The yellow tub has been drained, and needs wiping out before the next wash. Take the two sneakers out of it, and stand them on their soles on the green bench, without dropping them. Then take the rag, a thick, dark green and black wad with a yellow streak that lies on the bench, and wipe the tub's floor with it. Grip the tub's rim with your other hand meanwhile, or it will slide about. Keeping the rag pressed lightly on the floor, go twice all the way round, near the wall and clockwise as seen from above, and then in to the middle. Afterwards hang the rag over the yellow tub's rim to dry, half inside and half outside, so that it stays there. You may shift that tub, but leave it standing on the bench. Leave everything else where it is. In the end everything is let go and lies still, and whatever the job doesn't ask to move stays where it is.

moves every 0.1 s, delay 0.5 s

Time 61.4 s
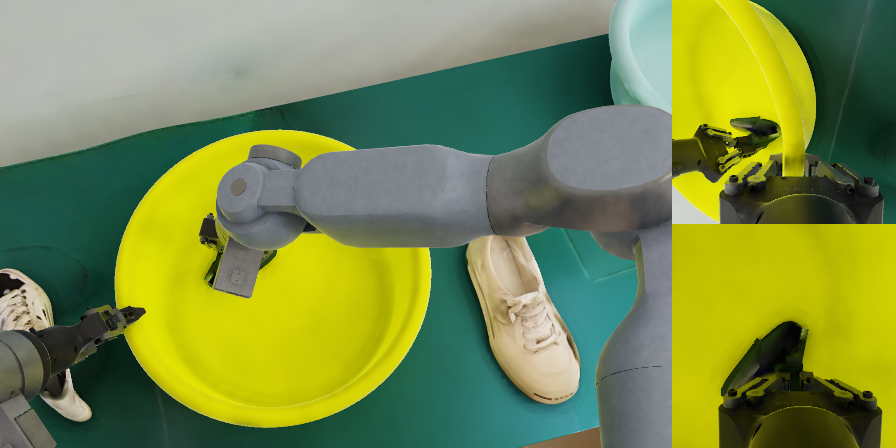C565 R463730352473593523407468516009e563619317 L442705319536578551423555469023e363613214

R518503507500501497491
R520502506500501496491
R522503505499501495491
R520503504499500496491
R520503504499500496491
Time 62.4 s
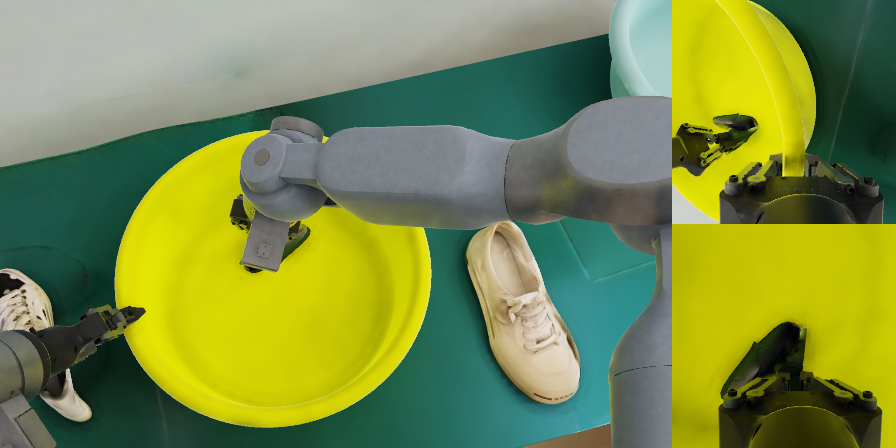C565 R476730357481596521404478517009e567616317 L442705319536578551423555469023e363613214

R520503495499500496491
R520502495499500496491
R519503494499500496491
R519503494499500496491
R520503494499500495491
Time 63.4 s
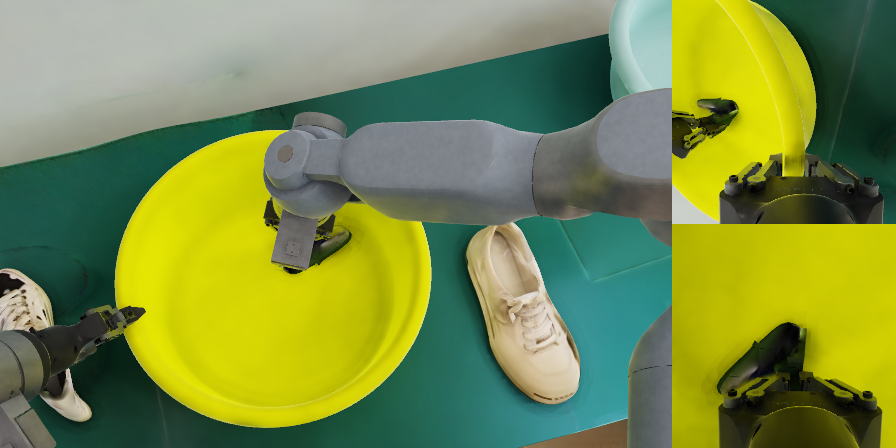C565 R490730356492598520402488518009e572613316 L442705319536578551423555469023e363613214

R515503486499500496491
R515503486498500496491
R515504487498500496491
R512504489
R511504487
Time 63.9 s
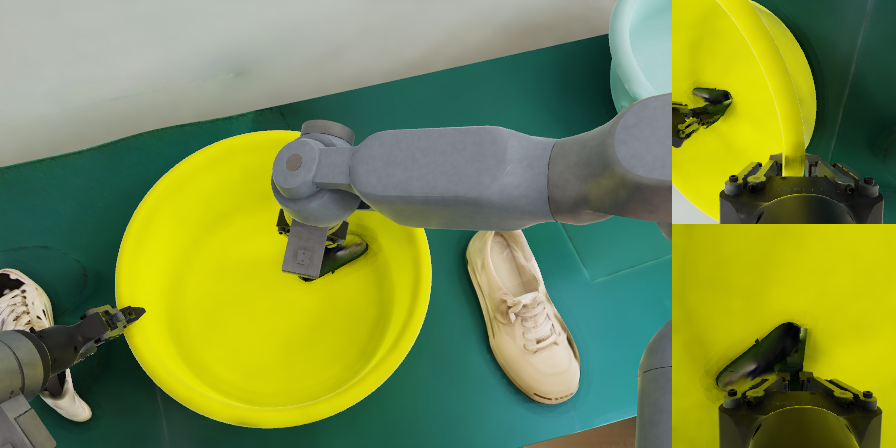C565 R494730352495598520402492518009e574613315 L442705319536578551423555469023e363613214

R511504484499500497491
R510504481499500497491
R509504480498499497491
R510504479498499497491
R510504480498500497491
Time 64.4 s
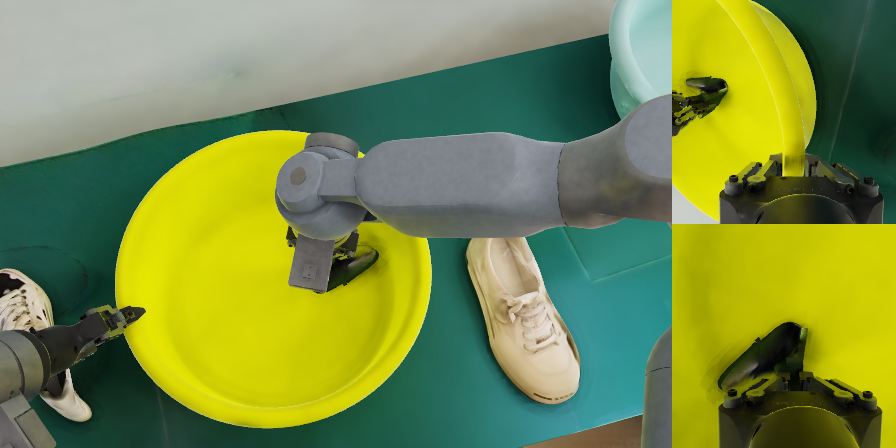C565 R498730348499598519402495518009e576611315 L442705319536578551423555469023e363613214

R510504479498500497491
R508504483
R505504482
R504504481
R502504478e503505499
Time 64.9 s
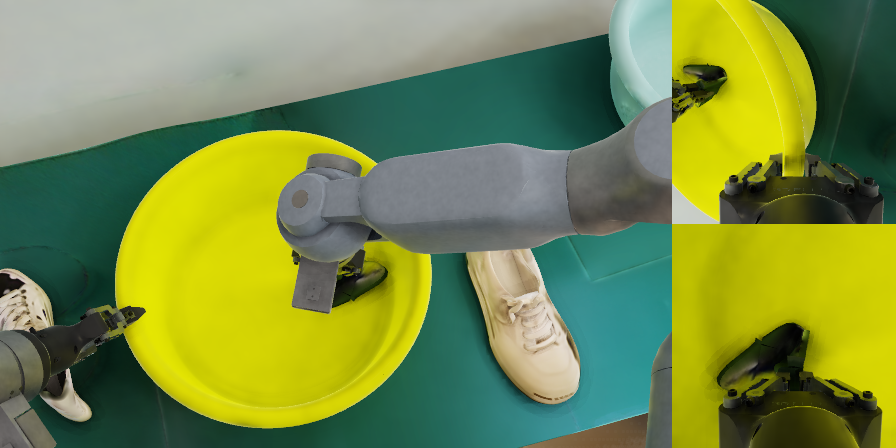C565 R501730341503598519402499519009e577610314 L442705319536578551423555469023e363613214

R502504478
R500504477
R500504477
R500504477
R500504480
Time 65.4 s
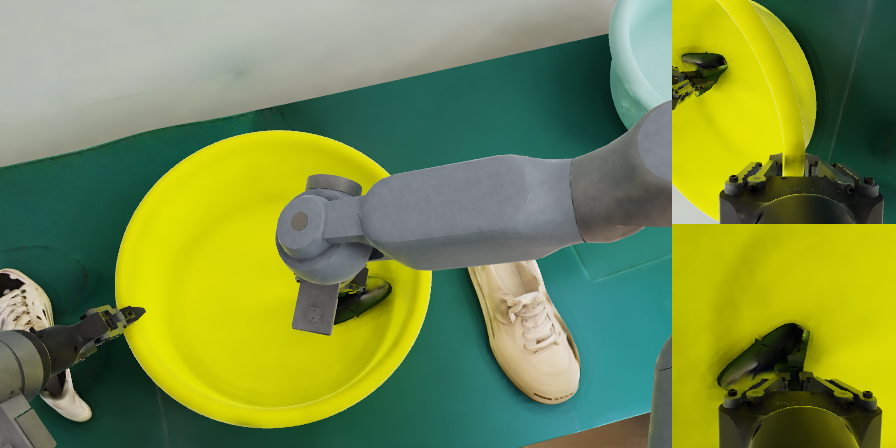C565 R502730335504598519402500519009e578611314 L442705319536578551423555469023e363613214

R497504481
R495503481
R493503480498499501491
R492503480
R491503481499499501491
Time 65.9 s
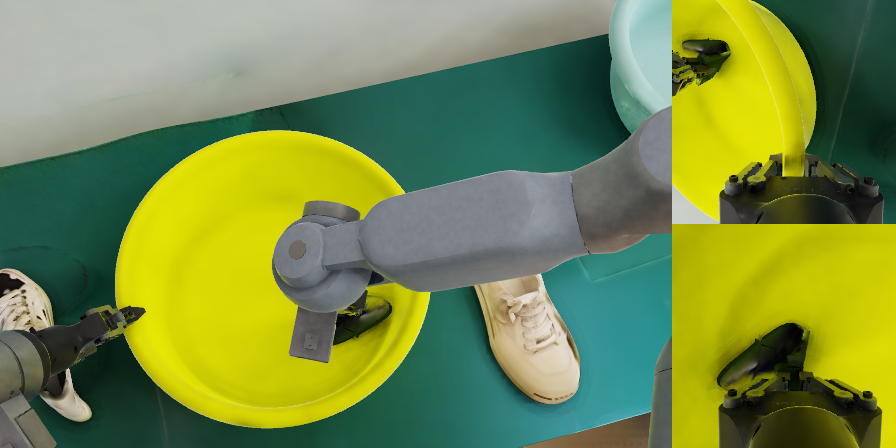C565 R502730328504598519402500519009e578611314 L442705319536578551423555469023e363613214

R490503480
R491503480499499502491
R493502483
R491502485
R488502487499499502491
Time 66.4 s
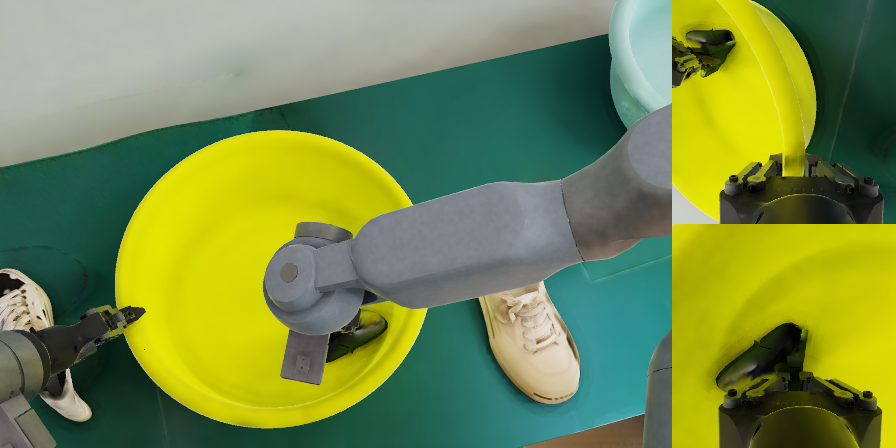C565 R498730322503598519402499519009e576613315 L442705319536578551423555469023e363613214

R486502487499499503491
R486502487499499503491
R484502487499499503491
R484501487500499503491
R484501487500499504491
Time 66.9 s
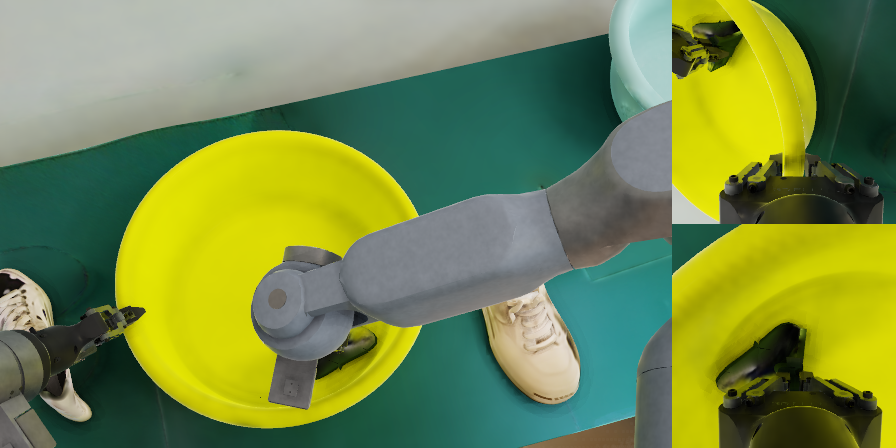C565 R494730317500598520402497519009e573614315 L442705319536578551423555469023e363613214

R488501489499499503491
R489501493499499502491
R485501494500499503491
R483502495500500504491
R483502496500500504491
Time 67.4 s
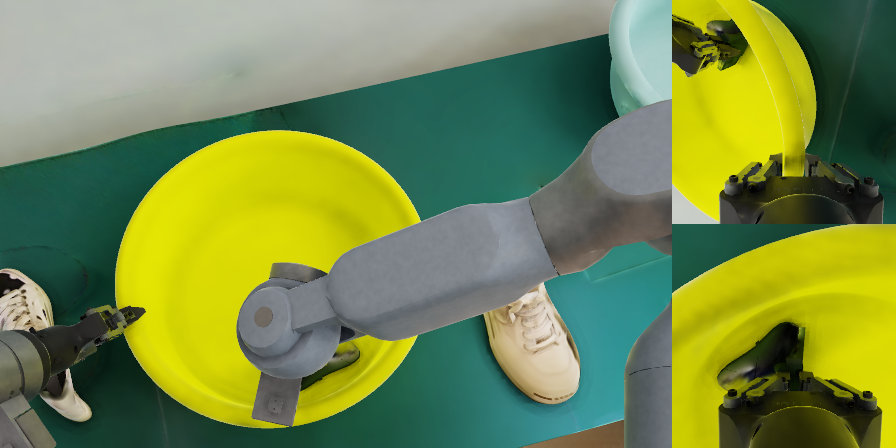C565 R487730313496598520402492519009e570616316 L442705319536578551423555469023e363613214

R482501496500499504491
R481501496500499504491
R482501497500499504491
R487500497500500503491
R486500500500500503491
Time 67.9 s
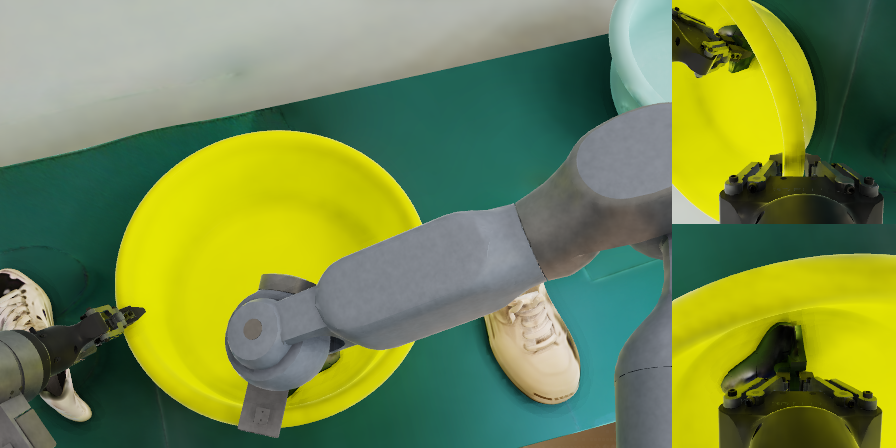C565 R481730312491597521403487519009e568618316 L442705319536578551423555469023e363613214

R485500503500499504491
R484500505500499504491
R485501506500500503491
R484501506501500504491
R485501506501500504491
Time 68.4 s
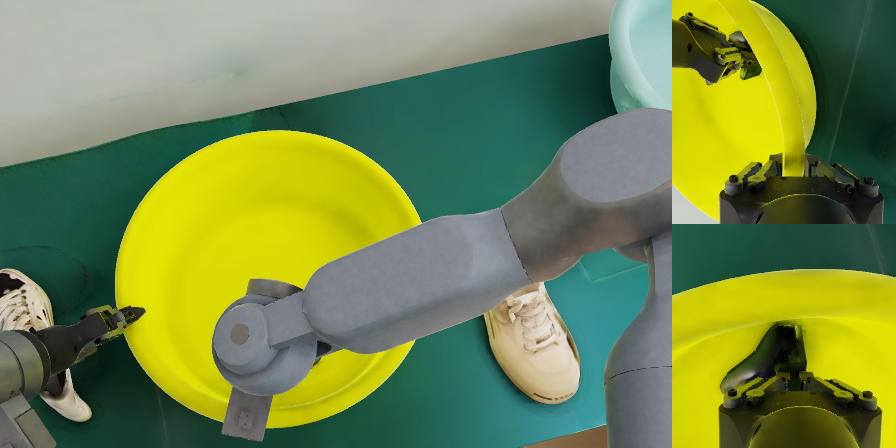C565 R475730311487597521403483518009e565620316 L442705319536578551423555469023e363613214

R485501506500500504491
R486500505500500503491
R488499507501500503491
R489499509501500503491
R490499511500500503491
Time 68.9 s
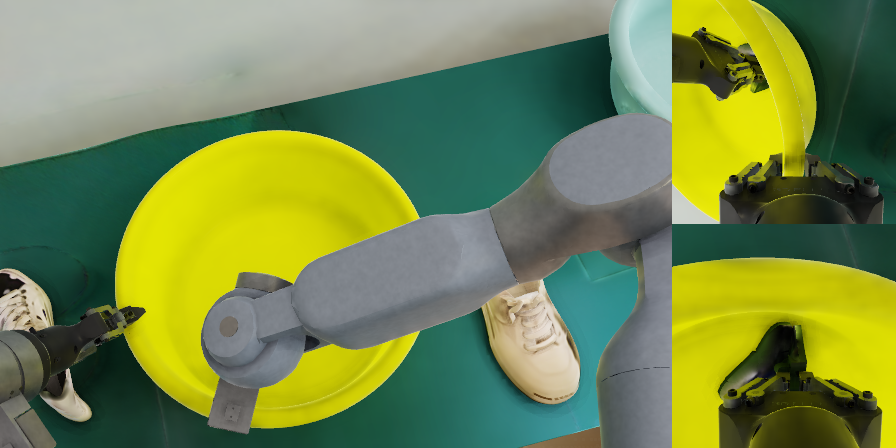C565 R468730314481596522404477518009e564622316 L442705319536578551423555469023e363613214

R490501512500500503491
R490502513
R491503513501500502491
R490501514501500503491
R494501510e497496501
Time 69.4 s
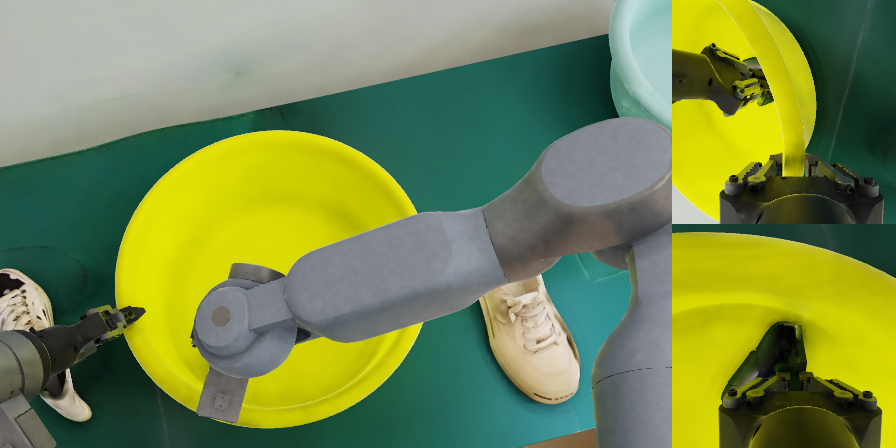C565 R462730318477595523406472518009e562624316 L442705319536578551423555469023e363613214

R496500514e497494501
R498500516501500501491
R498500519
R499500518501501502491
R499500519
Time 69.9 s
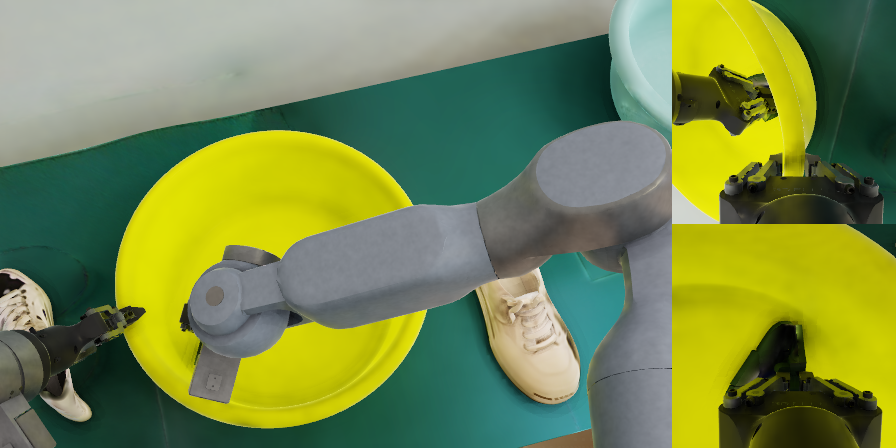C565 R458730323473594523406469517009e562624316 L442705319536578551423555469023e363613214

R500501518e499494501
R499501518500500501491e498494501
R499501516
R503502515
R505502515
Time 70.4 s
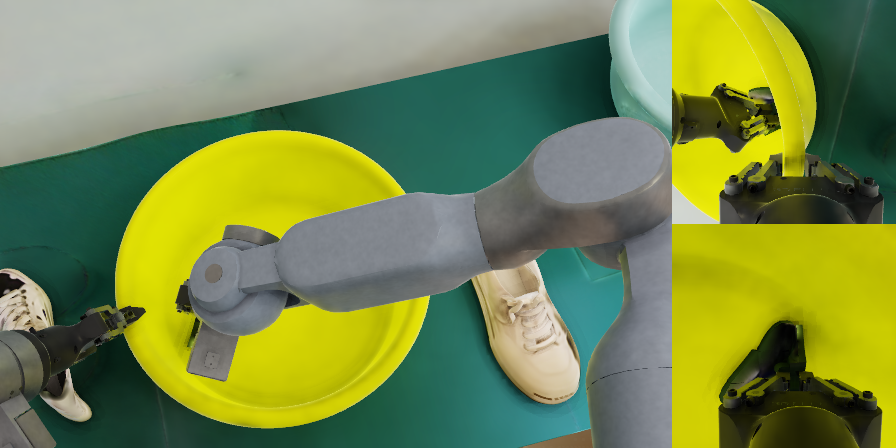C565 R456730329471593523407467517009e561623316 L442705319536578551423555469023e363613214

R507501519
R509500522
R510500523
R509500520
R508501519
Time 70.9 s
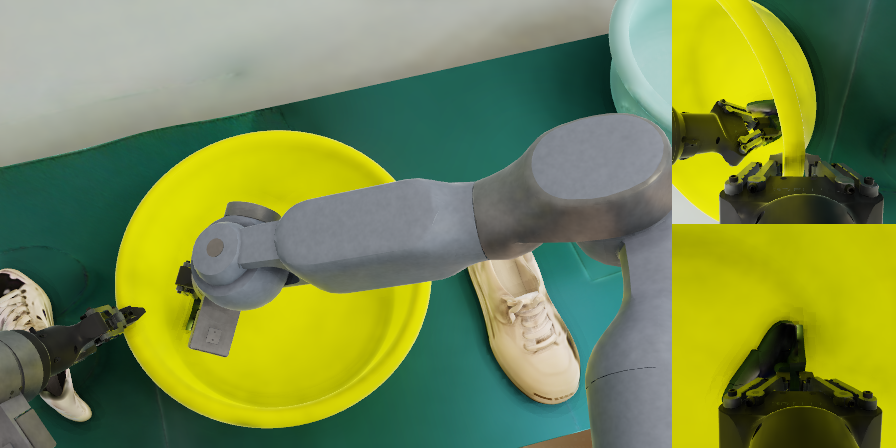C565 R455730335469593522407465516009e561622317 L442705319536578551423555469023e363613214

R507501516
R509501515501502499491
R512501515500502498491e501493501
R515501516e502492501
R514501516500500498491
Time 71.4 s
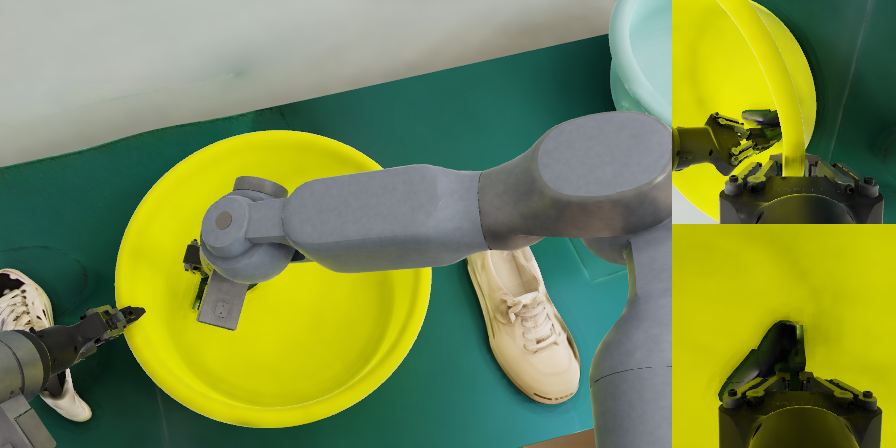C565 R457730343470593523407466516009e562621317 L442705319536578551423555469023e363613214

R514502514500500497491
R514502515
R514502514
R513502512500501498491
R515502510500501497491
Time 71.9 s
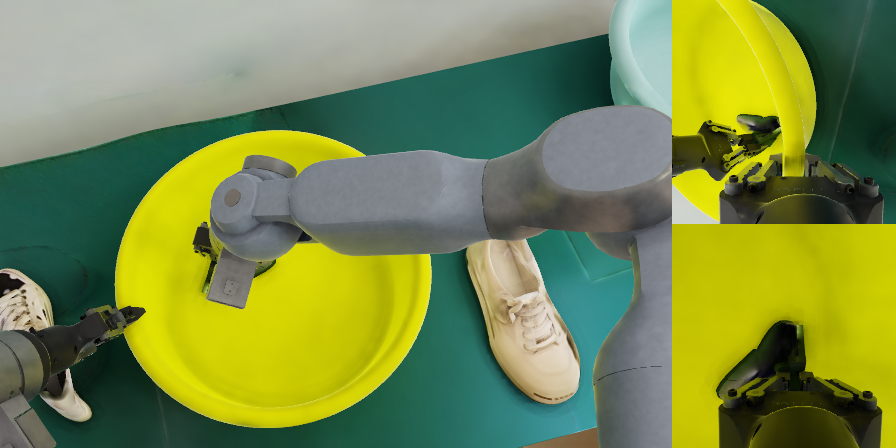C565 R461730349472593523407468517009e563619317 L442705319536578551423555469023e363613214

R517502508500501496491
R518502508499501496491
R519503508499501497491
R520503509500501497491
R520503508500501496491
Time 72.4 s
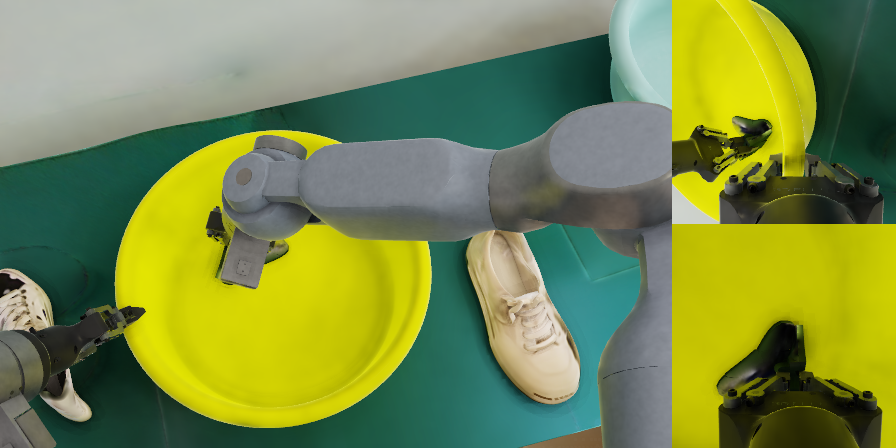C565 R466730354474594523406470517009e564618317 L442705319536578551423555469023e363613214

R521503508500500496491
R518503507499500497491
R518503504499501496491
R520503502500501496491
R522503500500501496491
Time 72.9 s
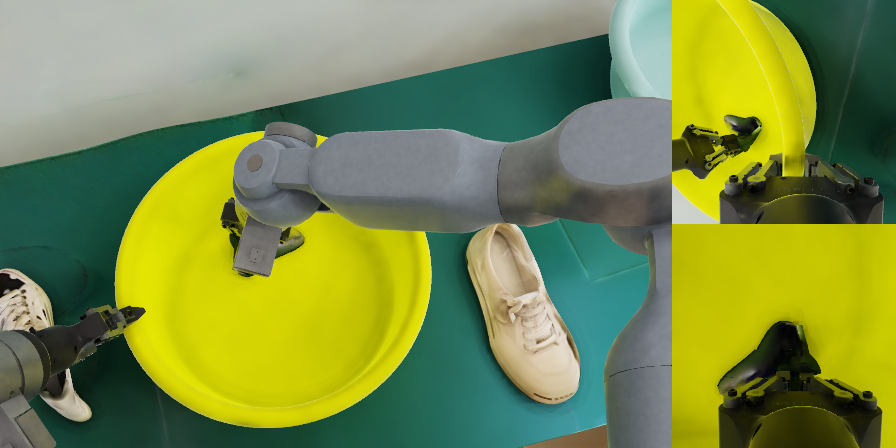C565 R472730357479595522405475517009e565616317 L442705319536578551423555469023e363613214

R522503499499501495491
R521503498499500495491
R521503498499500496491e509501498
R521503498499500496491e510502498
R514503498499501497491
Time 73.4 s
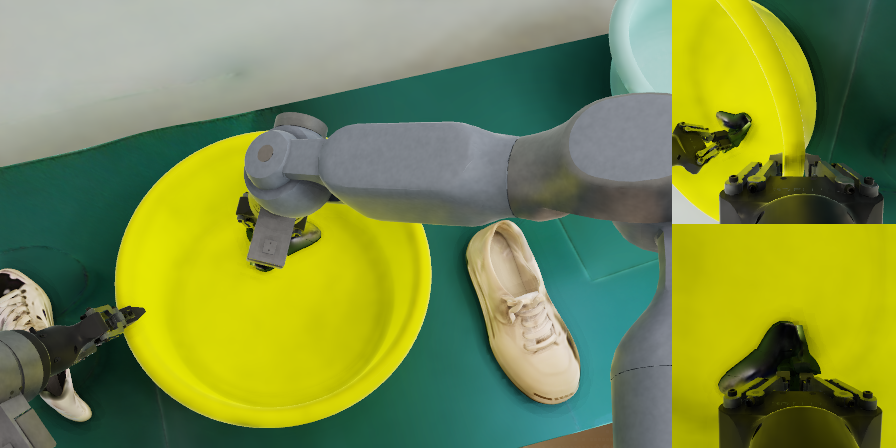C565 R479730358483596522404479517009e567615316 L442705319536578551423555469023e363613214

R513503494499500497491
R516503492499500497491
R518503490499500496491
R518503490499500495491
R518504490498500496491
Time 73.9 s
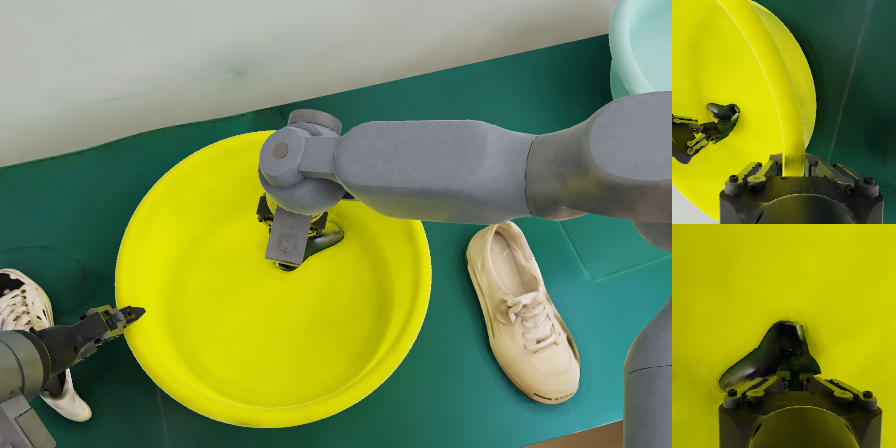C565 R485730358488597521403484518009e570614316 L442705319536578551423555469023e363613214

R518504490498500496491
R519504490499501496491
R515504491499500497491
R514504489499500497491
R514504486499500496491
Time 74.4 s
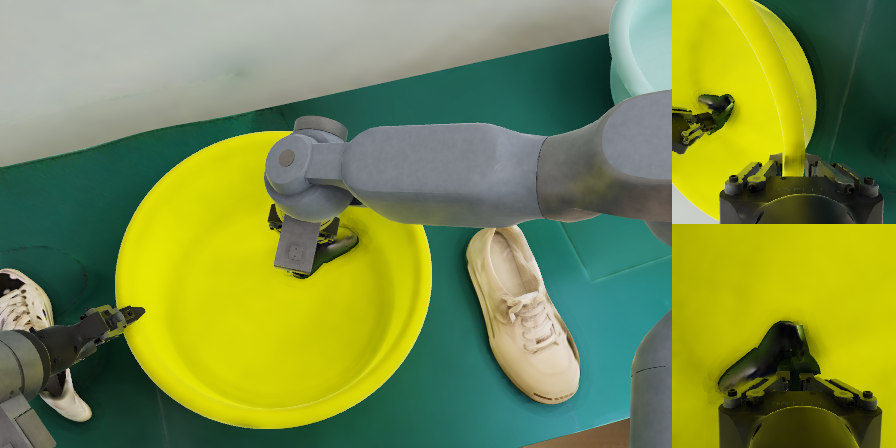C565 R492730354493598520402490518009e572613316 L442705319536578551423555469023e363613214

R514504484498500496491
R513504483498500497491
R513504482498500497491e508503498
R513504481498500496491
R511504482498500497491
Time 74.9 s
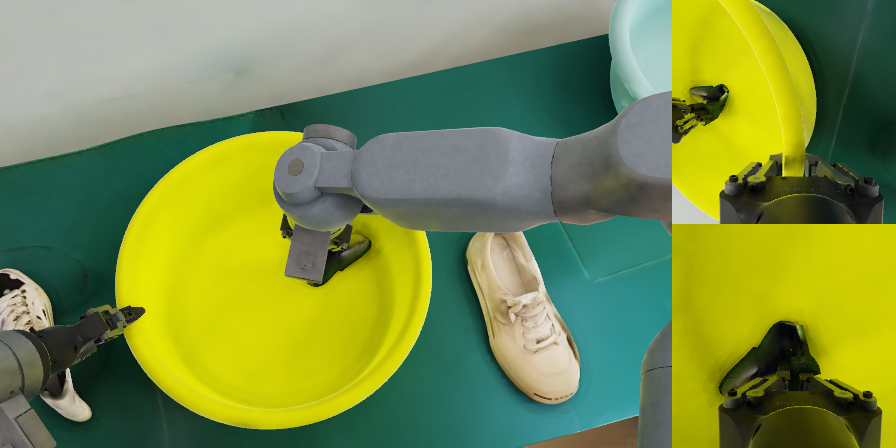C565 R496730351497598520402493518009e575612315 L442705319536578551423555469023e363613214

R509504485
R507504484
R506504482
R506504479499499498491
R506504478498499497491
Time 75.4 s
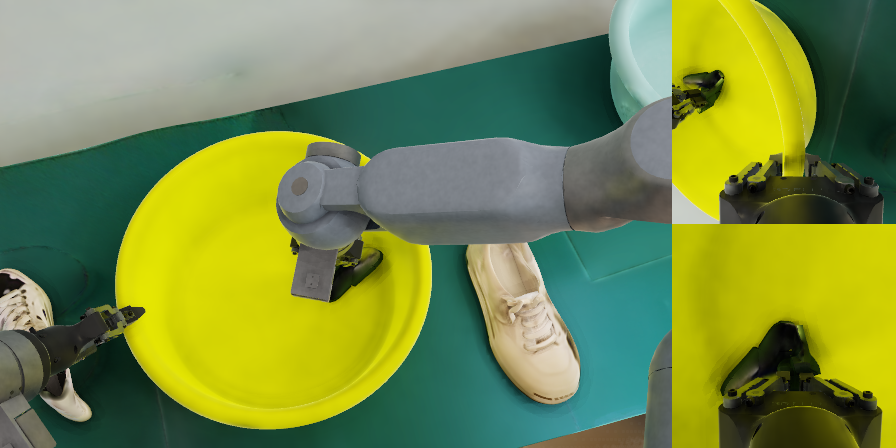C565 R500730345501598519402498518009e577611315 L442705319536578551423555469023e363613214

R505504478498500498491
R504503478
R504504477498499498491
R504504481498499498491
R501503482
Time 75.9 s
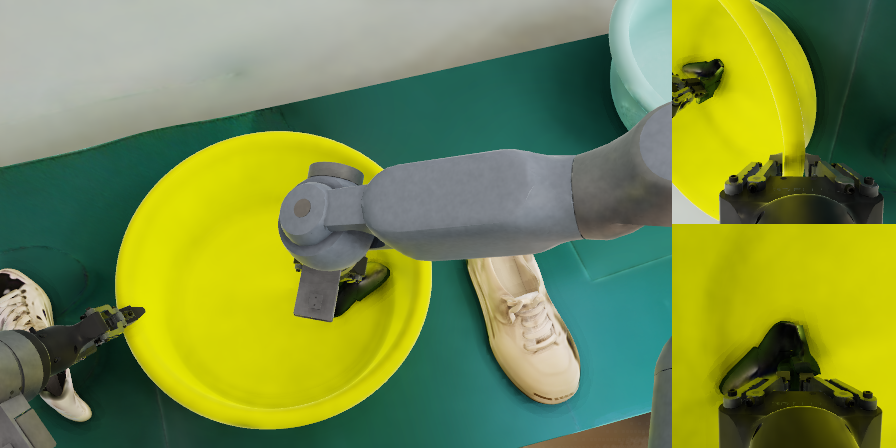C565 R502730338503598519402499519009e578611314 L442705319536578551423555469023e363613214

R499503480
R497504479
R496504480
R496504479499499501491
R495503478
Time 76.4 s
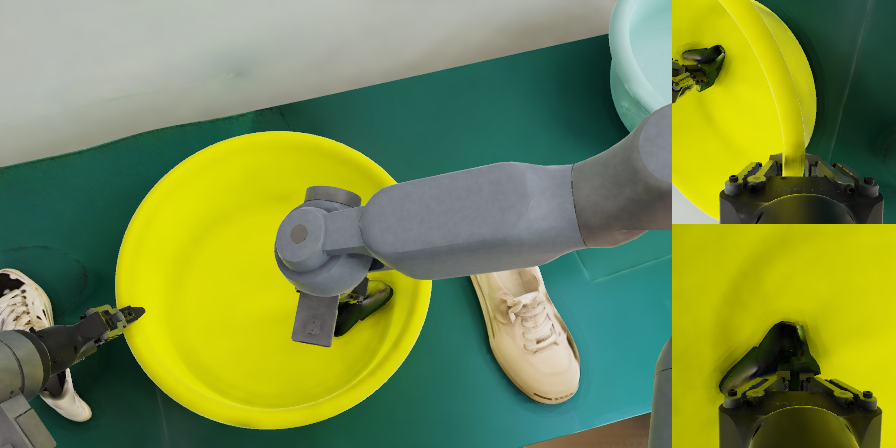C565 R502730332504598519402501519009e577611314 L442705319536578551423555469023e363613214

R496504478
R497504482
R494503483498499501491
R491503483
R488503482498499502491
